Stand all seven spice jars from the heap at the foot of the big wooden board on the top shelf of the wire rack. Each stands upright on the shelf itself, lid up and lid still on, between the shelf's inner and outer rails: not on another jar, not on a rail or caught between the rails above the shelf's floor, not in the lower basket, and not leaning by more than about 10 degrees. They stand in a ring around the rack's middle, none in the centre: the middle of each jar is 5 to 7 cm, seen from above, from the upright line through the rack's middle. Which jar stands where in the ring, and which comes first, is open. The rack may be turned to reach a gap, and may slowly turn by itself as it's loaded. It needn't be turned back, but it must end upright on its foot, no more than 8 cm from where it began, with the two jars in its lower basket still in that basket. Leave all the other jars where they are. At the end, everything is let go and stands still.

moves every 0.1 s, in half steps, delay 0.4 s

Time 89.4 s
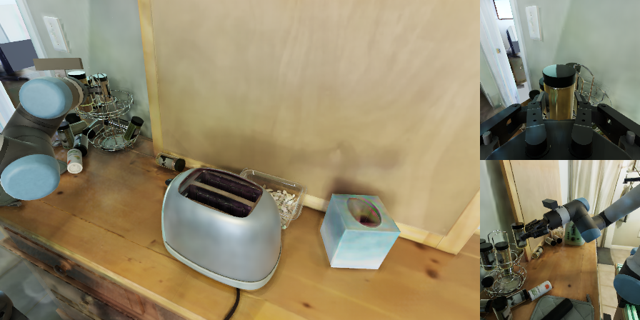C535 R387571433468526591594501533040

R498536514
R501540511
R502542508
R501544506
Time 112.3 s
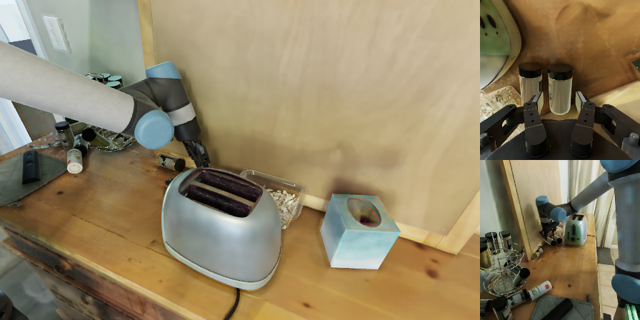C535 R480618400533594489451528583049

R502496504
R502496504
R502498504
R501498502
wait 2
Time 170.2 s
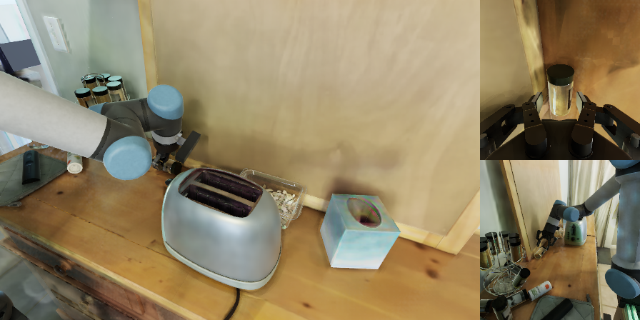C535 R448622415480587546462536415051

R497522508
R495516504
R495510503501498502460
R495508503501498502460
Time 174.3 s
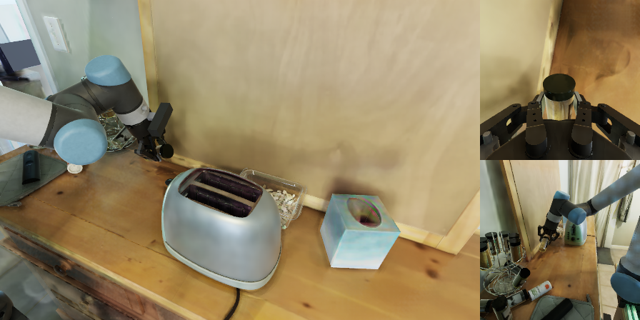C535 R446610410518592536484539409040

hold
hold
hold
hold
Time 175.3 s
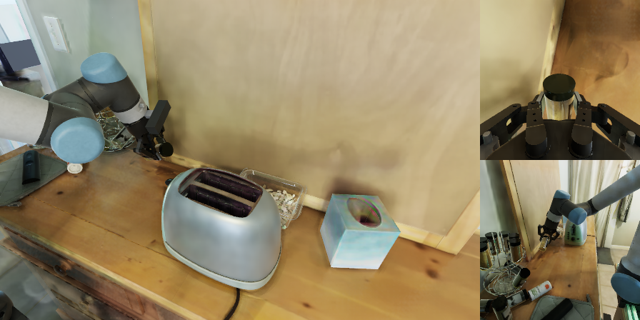C535 R446609410520591536484539409040

R505518506506504530490
R504516505505504529490
R504516505506502526490
R504514505505502524490
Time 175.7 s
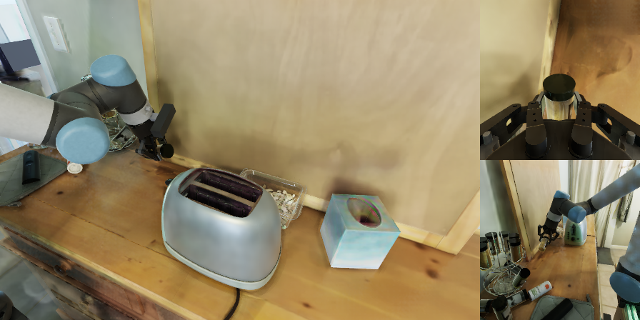C535 R446610411510592538479540411040

R504514503506502522490
R504514503505502520490
R502512504504502518490
R502512504504502518490
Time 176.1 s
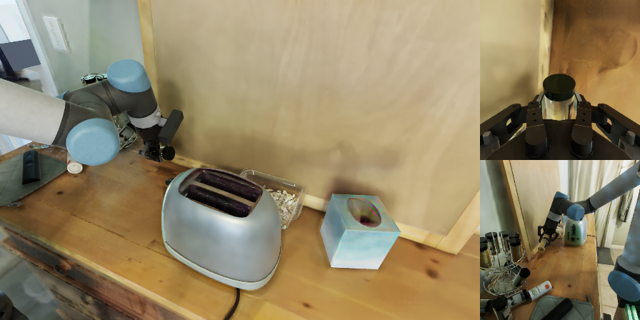C535 R447612411500591540473539412040

R502510504503502514490
R504510503503502514490
R503510501503502514490
R503510501503502514490
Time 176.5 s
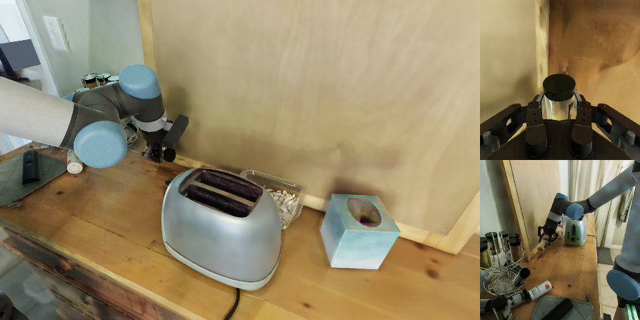C535 R447613412494590542470539413040

R503510501503502514490
R504510503503502514490
R504510503503502514490
R504510503503502514490
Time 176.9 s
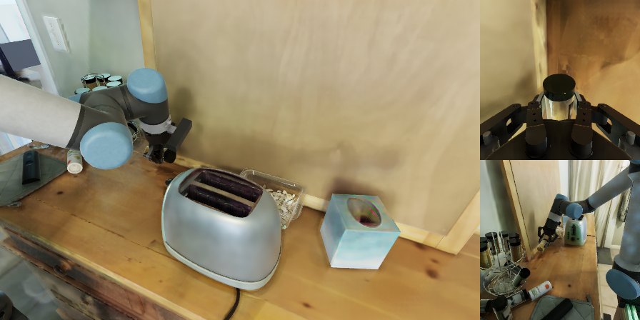C535 R447614412488589544467538414040

R504510503503502514490
R503508501503500510490
R503506501502500508490
R500506500
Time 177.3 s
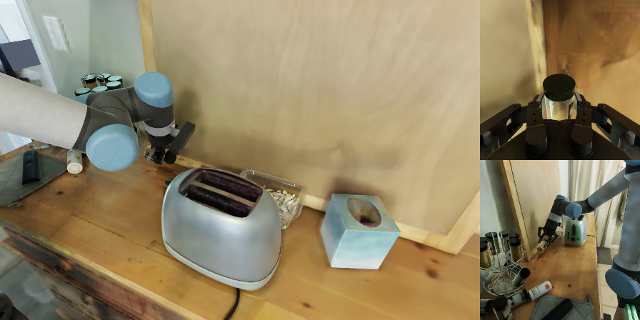C535 R447614412483588545464537414040

R500504500
R500504500
hold
hold
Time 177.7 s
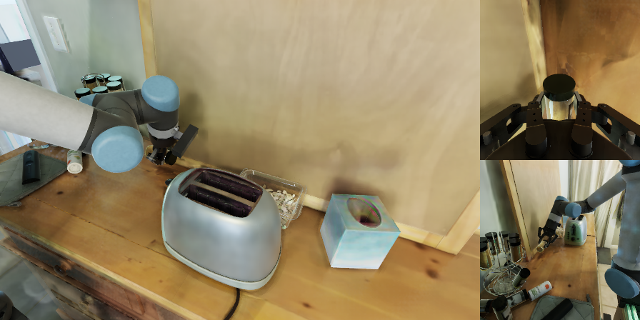C535 R447615413480587546462536415040

hold
hold
hold
R502510504
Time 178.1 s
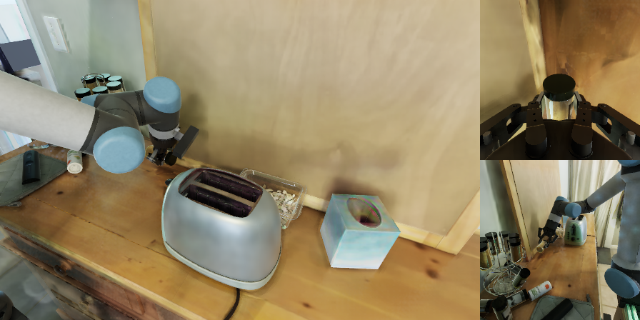C535 R447616413479586546462536415040

R504520507
R505530511
R506538513
R504542513
R503546514
R503546514
R501548515
R500542513
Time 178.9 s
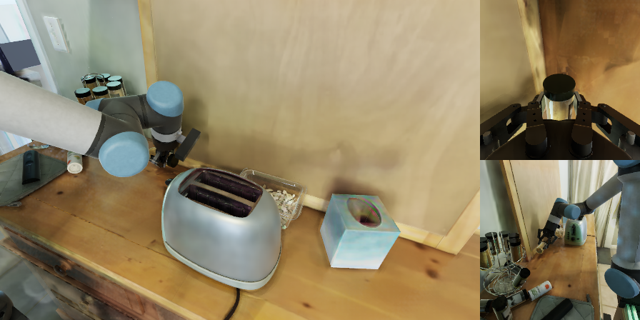C535 R449619414479586546462536415040

R499536512
R497526508500500500514
R496518506500500500511
R495512503500500500511
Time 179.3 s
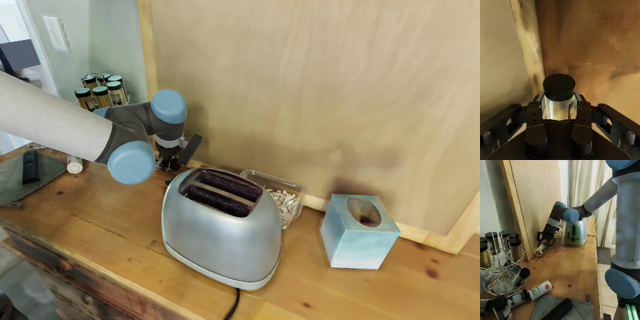C535 R450624416479586546462536415040

R495508503498500501511
R492496497498500501510
R490484494
R490474489
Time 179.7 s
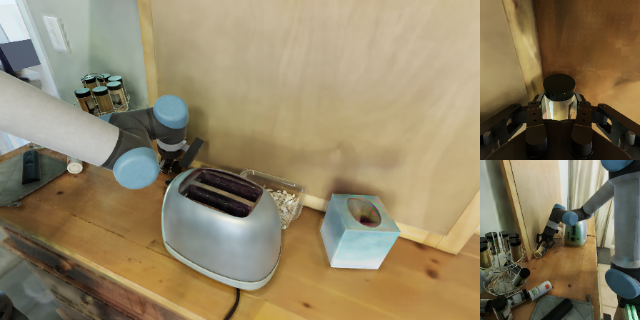C535 R450627417480586546462536415041

R491464486
R491458486
R493454486
R495454485
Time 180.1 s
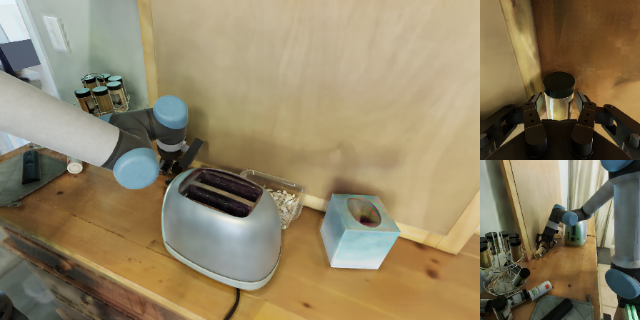C535 R449626416479587546462536415051

R495452485
R495452485
R497452484
R498462487
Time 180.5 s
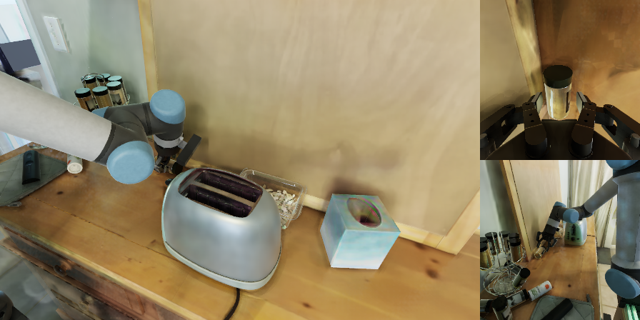C535 R448622415479587545462535415051

R500472491
R499482494
R500488496
R501492497
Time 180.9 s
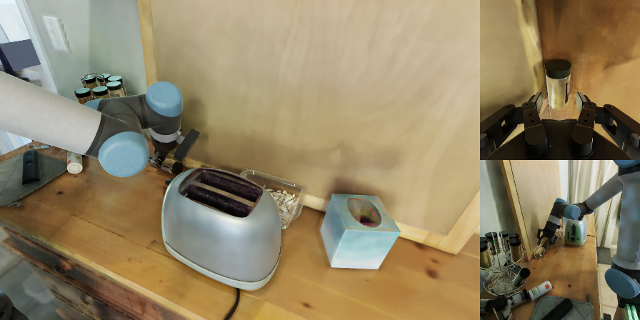C535 R447618413479587545462535415051

R502496499
hold
hold
hold
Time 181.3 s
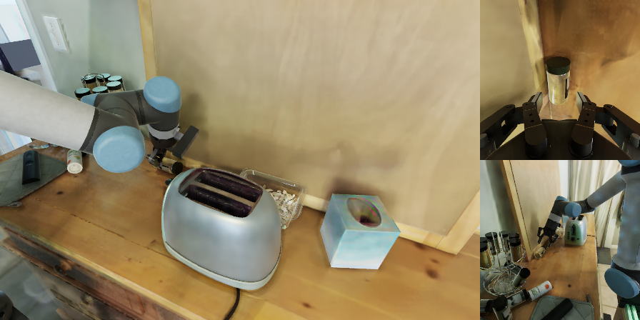C535 R447615412479587545462535415051

hold
R481482502499496498500
R429432506495488494500
R355366499489476487500
R277306482484466481500
R303330478486470485500
R267316451484466481500
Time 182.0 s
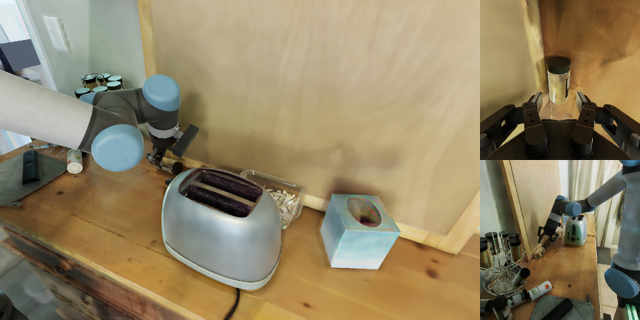C535 R446613412479587545462536414051

R327368455489476486500
R316370438489474486500
R343394438491478486500
R382424450493484490500
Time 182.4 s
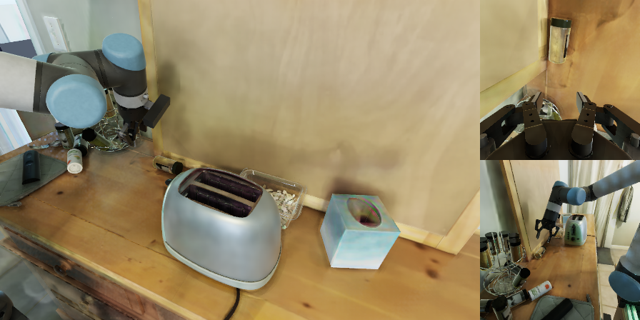C535 R427596412480590538474533409051

R423452464496490493500
R456474479498494496500
R477488489
R488494495
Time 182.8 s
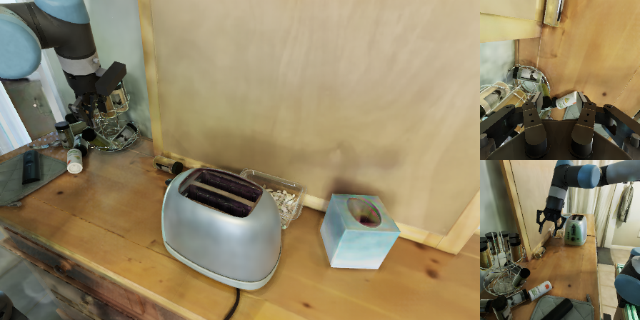C535 R404578404482593532487530405051

R492498497
R495500498
hold
hold
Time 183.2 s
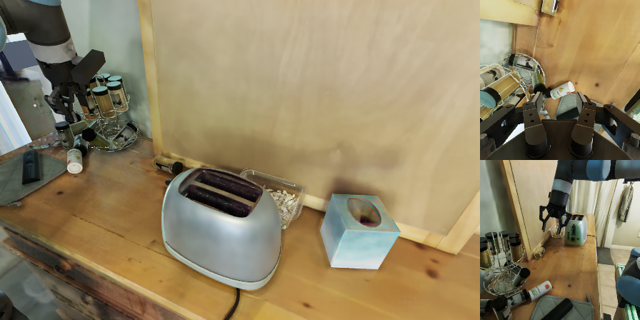C535 R399575402483594531490529405051

hold
hold
R503496505498498501500
R504484522495492498500
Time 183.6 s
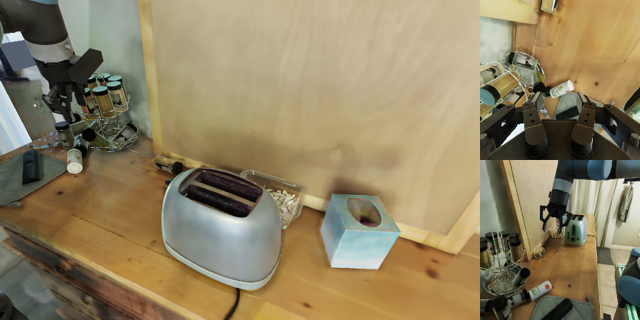C535 R398575402483594530490529405051

R506466548490484494500
R506448581485474487500
R501432617481464483500
R493426650478456477500
R478428678476450474500
R459436695476448469500
R442448700478450468500
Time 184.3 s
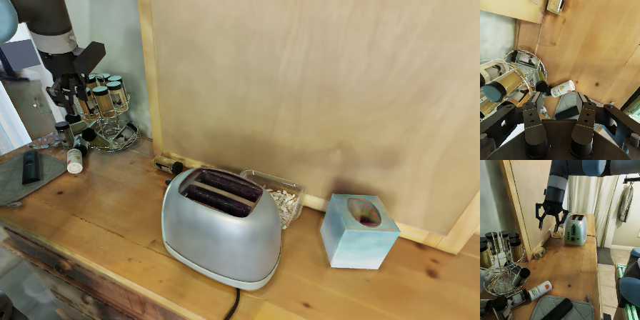C535 R399571406484595526497526403051

R430462690481454469500
R428474667485460474500
R438486628490470480500
R454494584494480487500
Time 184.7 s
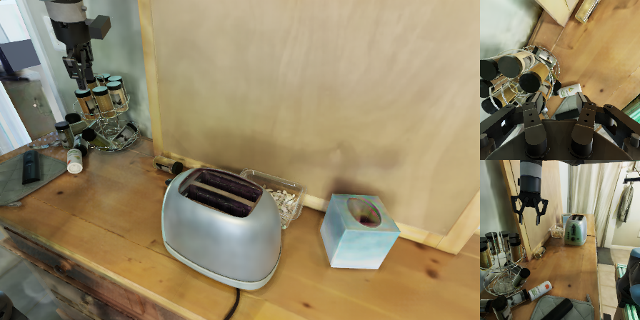C535 R397563426490598514518516403051

R474498551496488493500
R486500527498494496500
R495500513
R499502507
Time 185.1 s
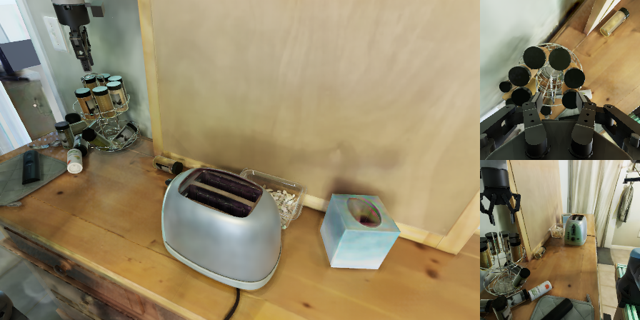C535 R388558447500600506537506407051

R500502504
hold
hold
hold
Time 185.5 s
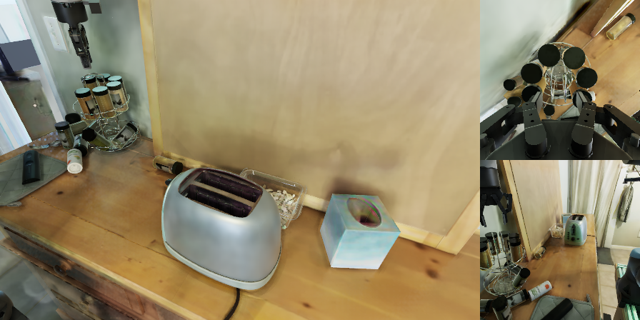C535 R386558450501600506540505408051

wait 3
R500510500500500500495
R500518500500500500495
R503526501500500500495
R503530501
R503528501
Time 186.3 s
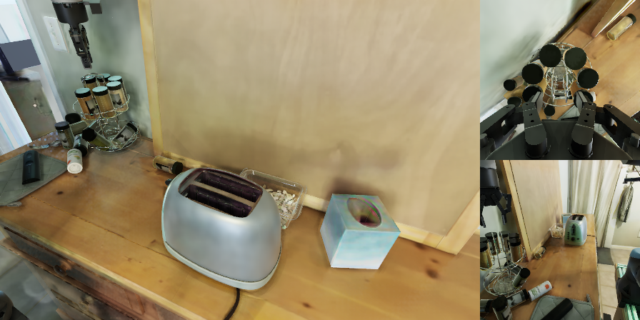C535 R386559451501600505540504408051

R502528499
R502526499
R502526499
R502524499
